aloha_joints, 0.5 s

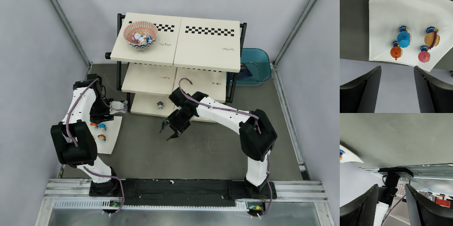R joints 46 109 86 -50 -23 90, 217 67 124, -11 46 -88, -66 -70 -28, 42. L joints 8 94 77 -69 -1 91, 301 386 126, 5 3 -100, -99 -12 -6, 52. Camera -145 21 958, 49 3 -87, 2 -100 -3
[0.137, 1.642, 1.339, -1.196, -0.013, 1.591, 0.61, 0.810, 1.901, 1.498, -0.870, -0.397, 1.566, 0.49]

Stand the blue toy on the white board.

done
